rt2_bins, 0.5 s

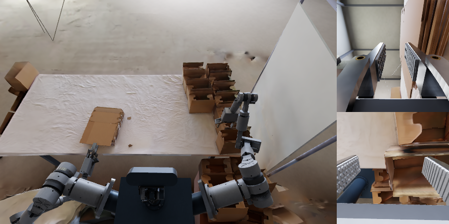R 459 -420 231, 1 0 -100, -1 -100 0, 81. L 360 468 114, 100 -9 0, 0 -1 -100, 28. Camera -155 -49 1306, 56 1 -83, 1 -100 0

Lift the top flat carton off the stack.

0 128 128 128 128 128 128 0 122 130 107 128 127 128 161
